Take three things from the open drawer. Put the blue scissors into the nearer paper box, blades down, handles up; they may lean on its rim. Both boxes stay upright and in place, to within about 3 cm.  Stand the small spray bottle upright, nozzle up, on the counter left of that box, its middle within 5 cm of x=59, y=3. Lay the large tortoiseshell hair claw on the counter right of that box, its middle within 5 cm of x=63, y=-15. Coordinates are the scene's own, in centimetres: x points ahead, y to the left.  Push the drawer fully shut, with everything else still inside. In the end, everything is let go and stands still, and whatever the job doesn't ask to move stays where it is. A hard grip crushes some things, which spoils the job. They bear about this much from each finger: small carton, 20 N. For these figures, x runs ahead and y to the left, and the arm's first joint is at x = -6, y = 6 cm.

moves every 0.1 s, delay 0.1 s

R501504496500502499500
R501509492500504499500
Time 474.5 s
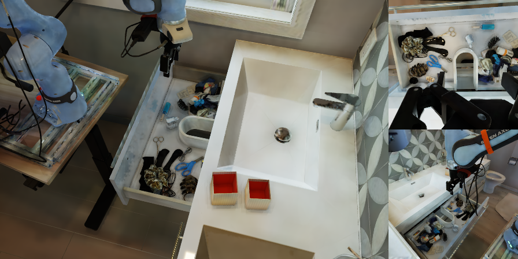C556 R476699449493600496528506596088e367594455

R503521482500508498500
R505531472500513496500
R507545459500519495500
R509556450500523494500
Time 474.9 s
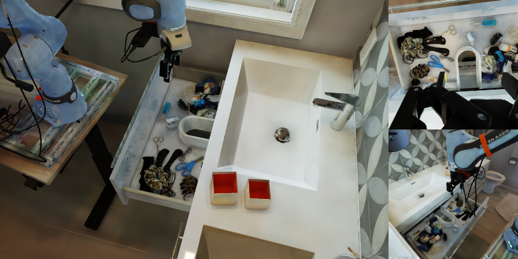C556 R478706444495600497538504593088e370594454

R509564443500526493500
R510569439499527493500
R510570438499529493500
R511571439499530492500
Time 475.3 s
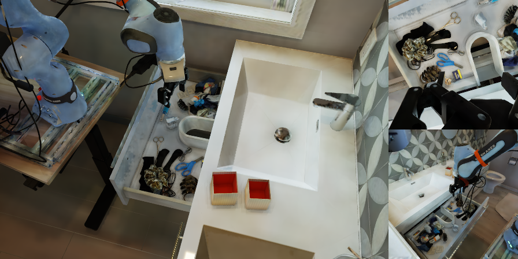C556 R480722429502600499558500581088e379595449

R512571440499532492500
R512571440499533491500
R513572440499535491500
R513572441500537490500
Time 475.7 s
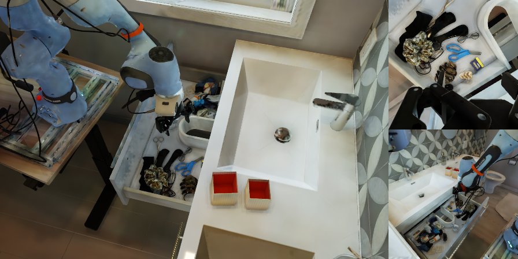C556 R483745409511599495583493555088e397601438

R515572444500535490500
R518571446499533491500
R520568455499527493500
R521564463499522494500
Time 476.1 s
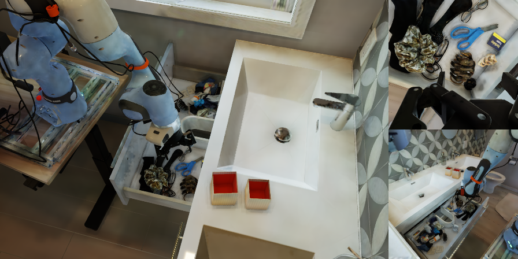C556 R485765394518598490596484524088e413612428

R520554473499515496500
R518546480499511497500
R515533486499507499500
R512522490499504499500
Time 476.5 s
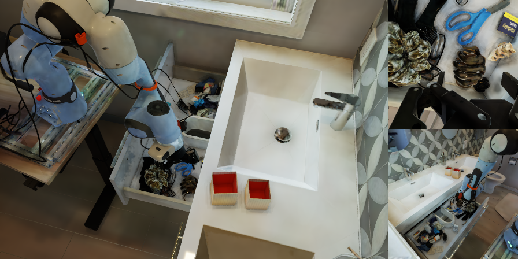C556 R489779388520597488598482512088e424623424

R509512492
R506506494
R504502495
R503501495
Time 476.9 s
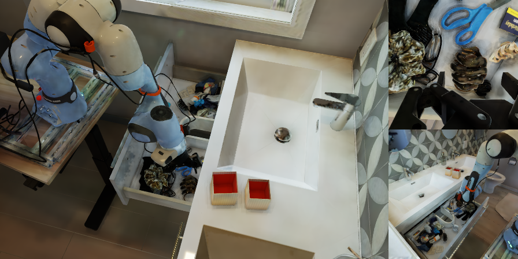C556 R490782387520597488598481512088e427626423

R502501496
R502501496
R501502497
R501502498
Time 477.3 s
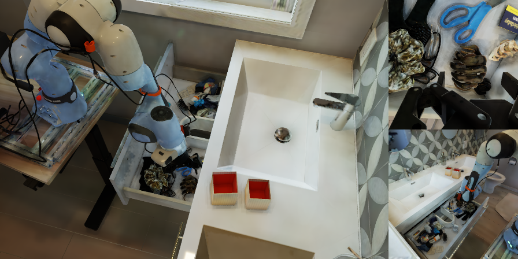C556 R491782386520597487598481511088e427627423

R501502499
hold
hold
hold
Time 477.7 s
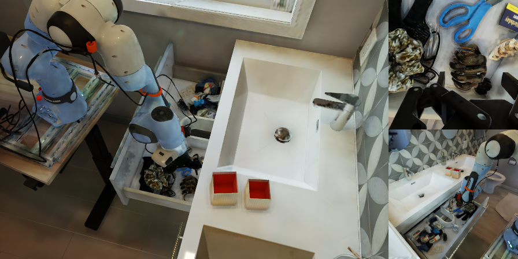C556 R491783386520597487598481510088e428627423

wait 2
R501502500500503499500
R502505500500505497500
R504515499500506497500
R506526498500505497500
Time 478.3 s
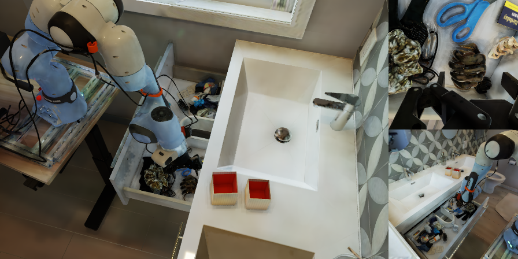C556 R492783386522597486598479506088e429629423

R508535496500504499500
R510541494
R511537494
R510532494
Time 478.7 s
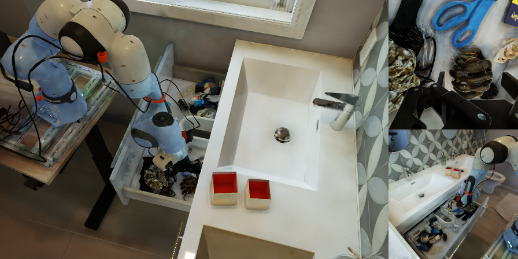C556 R493791385522597485598478503088e433635422

R508520496
R506511497
R504504499
R503500500
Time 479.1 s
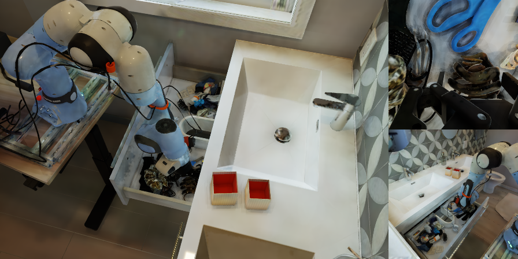C556 R494798384522596485598478503088e436641421

hold
hold
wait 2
R500500501501500500493
R500500501501500500493
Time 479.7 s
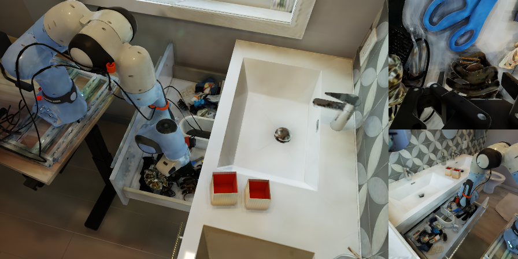C556 R495798384522596485598478503086e436642421

R500500501501500500460
R500500501501500500460
R500500501501500500460
R499500501501500500460
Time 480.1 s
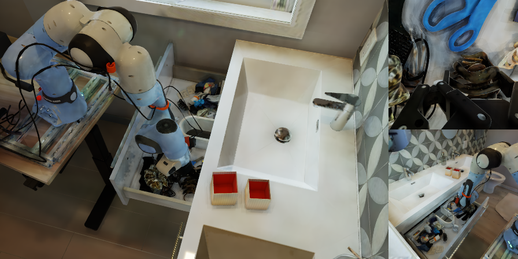C556 R495798384522596485597478503075e436642421

R499500501501500500460
R499500501500500500460
hold
hold
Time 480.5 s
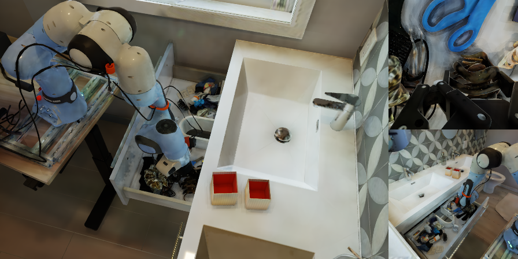C556 R495798384523596485597478502075e435641420

hold
R498497501
R497494501
R495485502500498501490
R492476502500497501490
R486459502500492502490
R480444501500487504490
R473428496500481506490
R468417491500477507490
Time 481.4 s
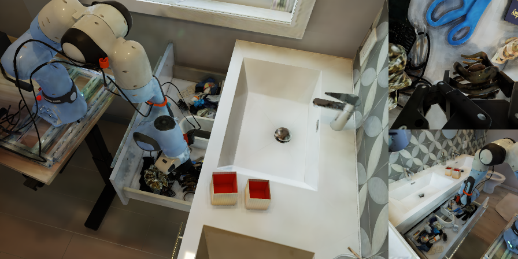C556 R494788383523596487597478511075e429633419

R464410482500475507490
R462408476499475507490
R463410467499477506490
R465414462498479505490
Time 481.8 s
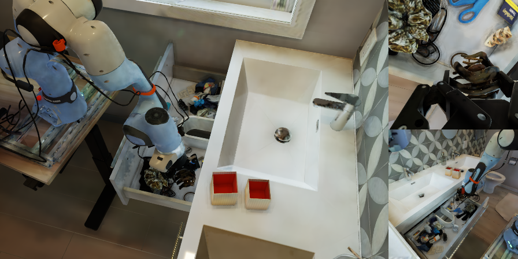C556 R489767377521597492594482530075e413618416

R469418458499481504490
R472422456499484503490
R480427455500484502490
R488429454500483501490
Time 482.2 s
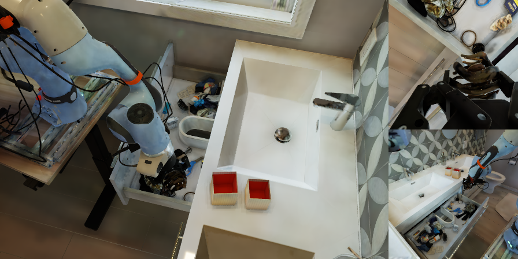C556 R481741361520598494587485548075e394606417

R503439452501479500490
R515448450502476499490
R531464449503473497490
R544479448505470496490
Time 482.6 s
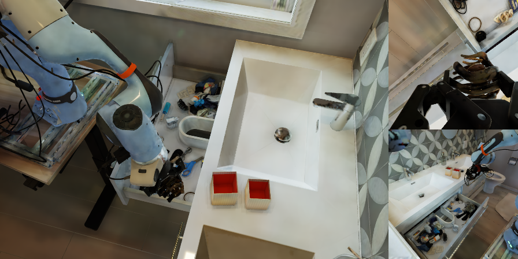C556 R482723346521598498574486566075e390605416

R552499452506472496490
R555514455507474495490
R548526463505481496490
R539531470504486498490
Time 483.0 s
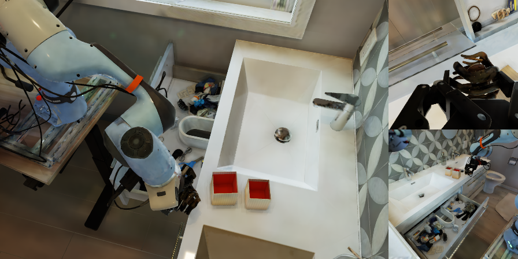C556 R493721337524597507556480580075e393612406

R527530479502491500490
R519525487501494501490
R512517491499496501490
R506510493499497502490
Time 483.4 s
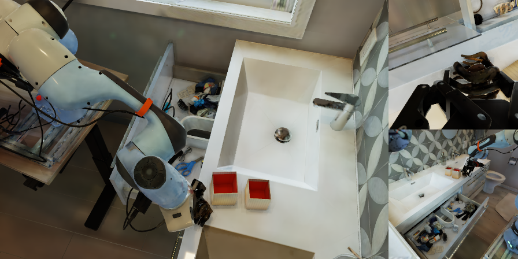C556 R501730332526596513549475584075e398622396

R502505493498498502490
R501502493498498502490
R500502494498498502490
R500503494498498502490
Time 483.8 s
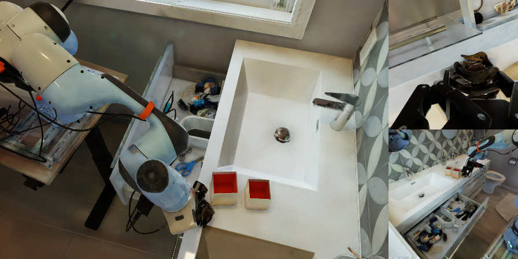C556 R502731332526596513549475584075e398624395

R500503495498498502490
R500503495
R499503496
R499502497
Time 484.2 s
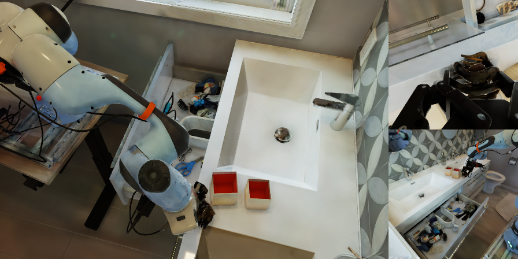C556 R502731331525596512548477585075e399624394

hold
hold
hold
hold
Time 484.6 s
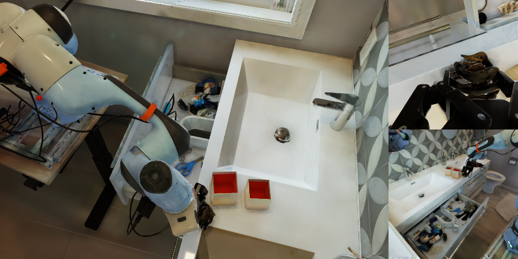C556 R502732330525596512547477585075e400625394

hold
R499500501500500500514
R499500501500500500513
R498497500500500500513
R498493500500500500507
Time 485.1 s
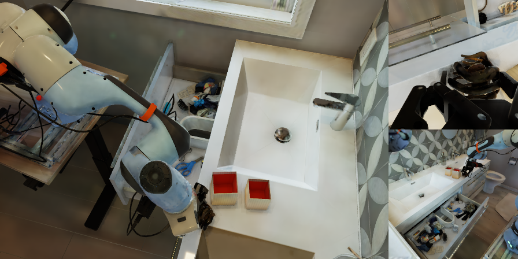C556 R502732330524596512547477585084e400625394

R495484500500501500500
R492476499
R486469502502505501500
R479464505504509502500
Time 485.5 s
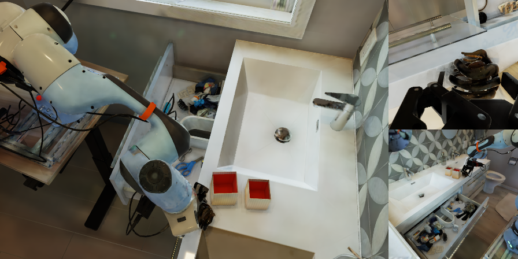C556 R501728329524596511548478585088e399623395

R473467512507517503500
R468473518509524503500
R465488530511531505493
R462501539512535506493
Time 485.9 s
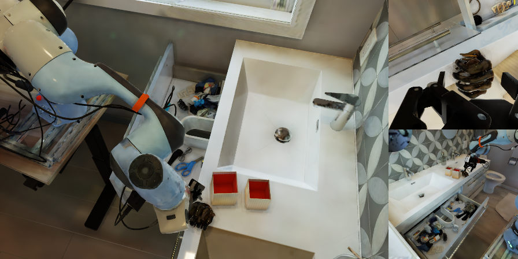C556 R496721329523596513560475576088e397619398

R464515550513538507493
R468524556513540507500
R475534562512542506500
R480541566511543506500
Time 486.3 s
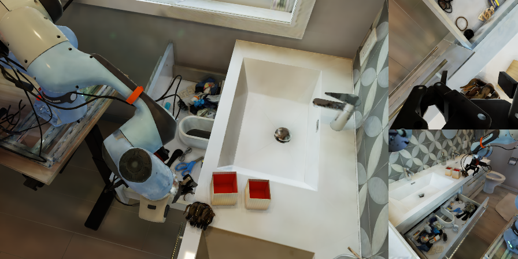C556 R488726341521596520583472548080e394614404

R483545569511543507500
R483547570511543507500
R484546568511544507500
R484546566511544507500
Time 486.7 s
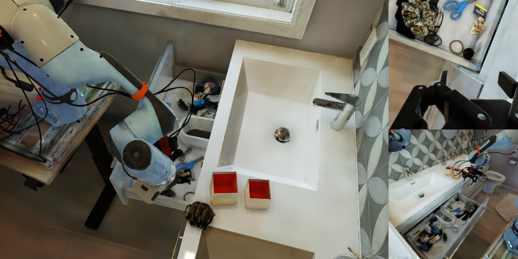C556 R485741361522594525597475508080e396611408

R486547564510543508500
R489548561510543508500
R495552559510543508500
R500556556511543508500
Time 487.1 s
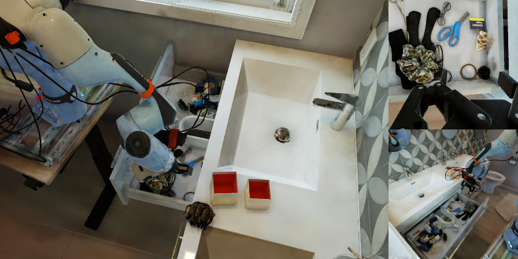C556 R484756380524593528593485468080e400612410

R505560550511540507500
R508561545510537506500
R509559536508532505500
R509556529507527504500
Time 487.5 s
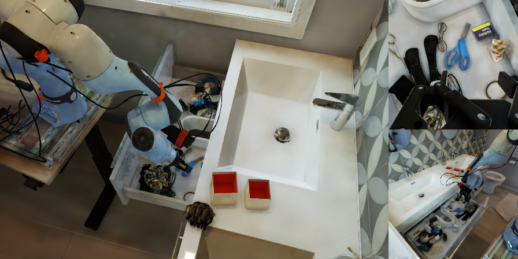C556 R486775398528592529575498434080e409621406

R509547518504520503500
R510539510503515501500
R508527503501511501500
R507518500500509500500
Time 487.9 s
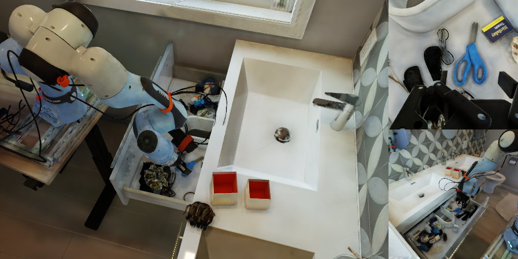C556 R487787403528591529567503426080e415630401

R505509499500507500500
R504503499499506500500
R503499499499506500500
R501498500499506500500
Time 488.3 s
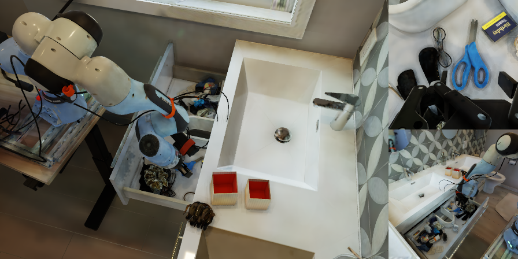C556 R488791403529591529565504424080e417635399

R500498500499505500500
R500498500499505500500
R499498501499504500500
R498498502500503500500
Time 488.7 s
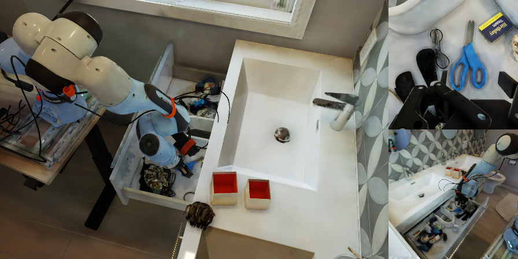C556 R489791402530591527563503422080e417635399

R496499502
R496499501
R496499500
R497498499
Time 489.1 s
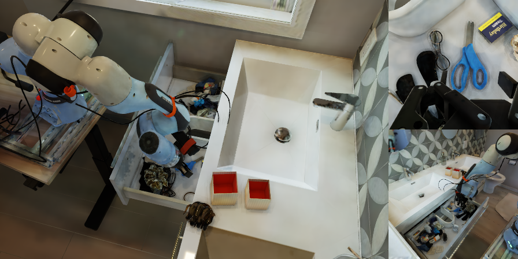C556 R489791403530591527562503421080e417635399

R498498499
hold
hold
hold
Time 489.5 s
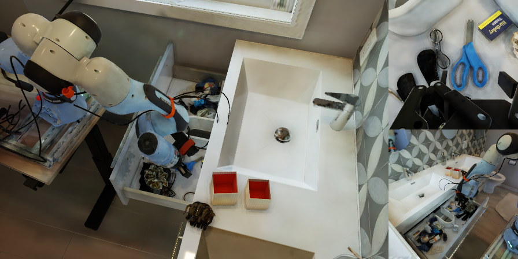C556 R488791403531591527561503421080e416635399

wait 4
R500503500
R501508501
R502517502498500499500
R503527502
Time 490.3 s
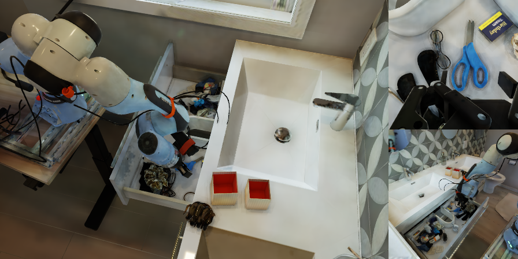C556 R488791403531591527562502421080e417636398

R504530503
R505530502
R508523499
R510516496
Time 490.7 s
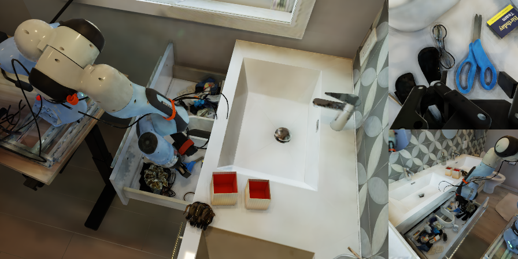C556 R487797405530592526562502421080e418639397

R510511496
R509508496
R508507496
R507507497
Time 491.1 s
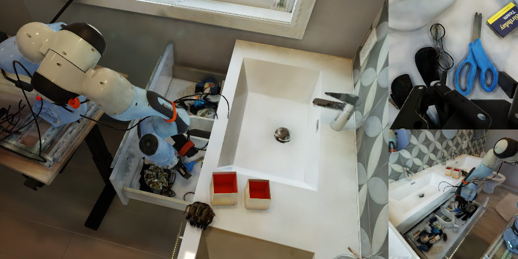C556 R488798404530592526562502421080e419641396

R506507497
R504506498
R502504499
hold
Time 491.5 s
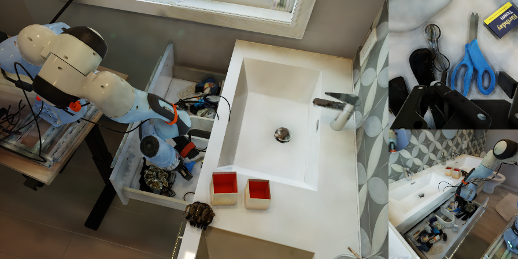C556 R489800404531591526561501421080e419643395

hold
hold
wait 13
R498499501499500500494
R498499501499500500494
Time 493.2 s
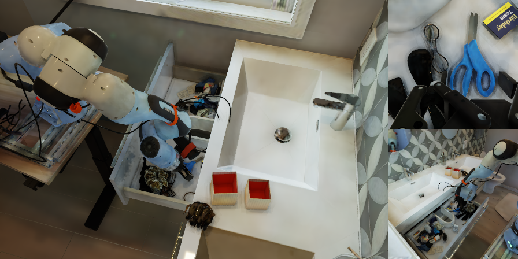C556 R490800404532591526561501421080e419644395

R499499501499500500491
R498500502500500500495
R499500501500500500492
R499500502
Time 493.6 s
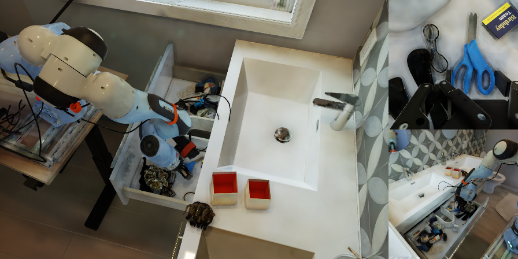C556 R490800403532592525561500421068e419644395

R499501501501500500492
R499501501501500500495
R499501501501500500460
R500502500501500500460
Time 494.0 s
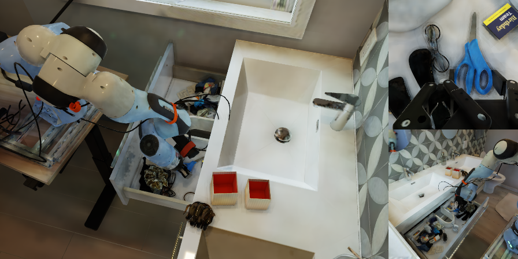C556 R489799404532592525561500421061e419643395

R500502500501500500460
R500502500501500500460
R500502500
R500502500
R500502501
R500502501
R500502501
R500502501
R500502501
R500502501
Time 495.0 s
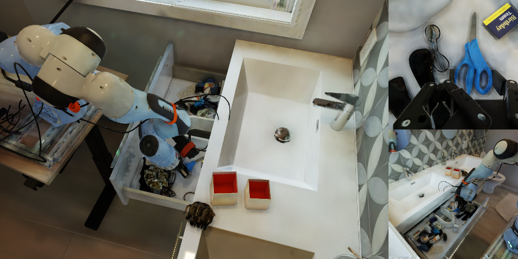C556 R489799404532591525561500421060e418643395

R500502501
R500499500
R500496500
R499488499
R497479499
R495461498
R494443497
R493423496
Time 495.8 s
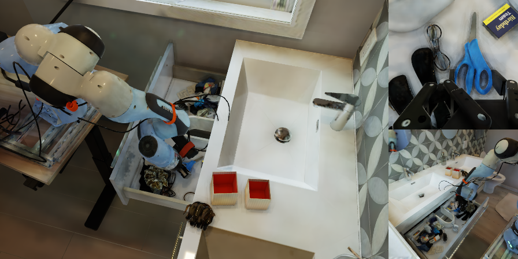C556 R488797403532591526562501421060e417640395

R490409497
R489399495496500502490
R486395493494499503490
R488395488488496506490
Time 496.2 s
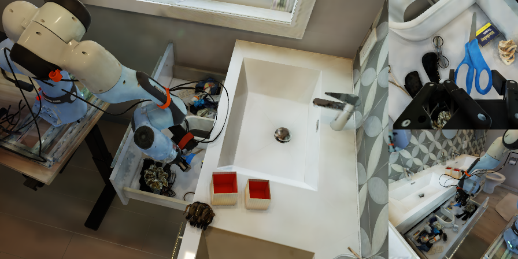C556 R488773400532591527563501422060e409621407

R491396485484493508490
R497398480479490510490
R502400477476488511490
R506402473473487511490
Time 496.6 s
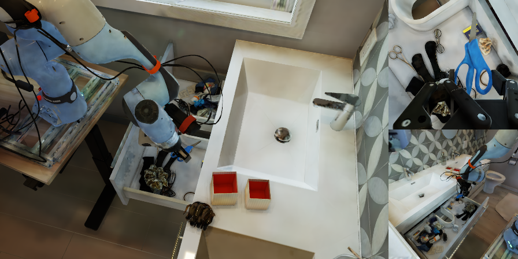C556 R486750394522596516571495430060e401606424

R509405469472486511490
R514405467472486511490
R518406466472485511490
R522407465472484511490
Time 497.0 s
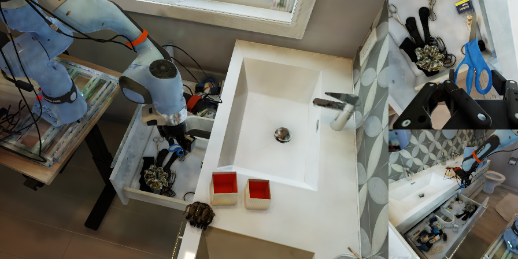C556 R486725383507599490583489445060e391599436

R525409465472484510490
R530416465472483510490
R534422464472483510490
R543434463471482511490
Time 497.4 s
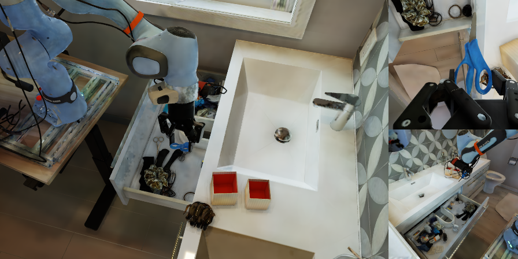C556 R489701370498593462592487464060e388597439

R550444463471482511490
R560457462470481512490
R567467461470481512490
R569477465474483510490
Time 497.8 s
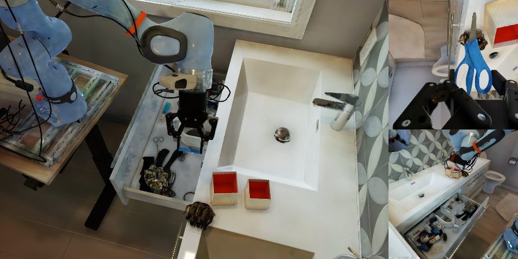C556 R497685356495575434599493485060e393599438

R569483469477485509490
R563488477483488506490
R557491484487490504490
R547493494492493501490
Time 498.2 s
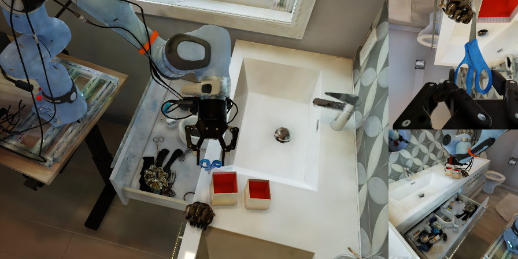C556 R510682344498558419600503499060e403604433

R539494501495495500490
R531493507497496499490
R526492510498497498490
R522492511499497498490
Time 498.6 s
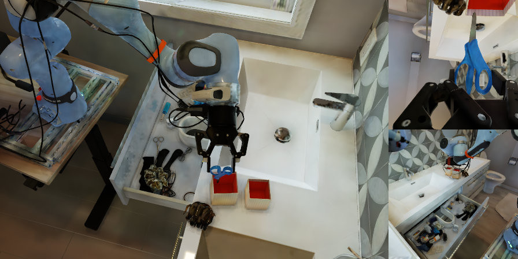C556 R516683340498554416600505501060e409608430

R520492512499497498490
R520492512499497498490
R520492512499497498490
R517494511500497498490
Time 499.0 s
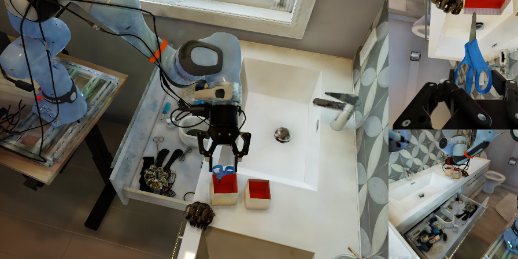C556 R518681341500553415600504502060e410608430

R511497507
R505499502
hold
R500502499
